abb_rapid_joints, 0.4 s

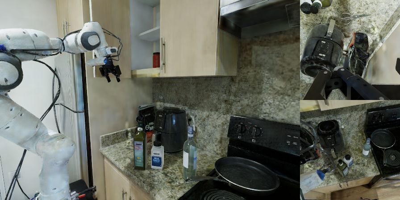R joints 22 -41 0 -117 0 102 -3, 373 155 557, 39 15 -91, -40 92 -2, 76. Camera -33 -740 562, 61 78 -13, 79 -62 -1
MoveAbsJ [22.0,-40.6,0.3,-116.7,0.0,102.4,-2.9], vmax, fine, tool0;
g_MoveTo 76.1;

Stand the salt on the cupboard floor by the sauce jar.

MoveAbsJ [27.3,-26.9,-16.5,-113.2,4.4,106.3,-34.0], vmax, fine, tool0;
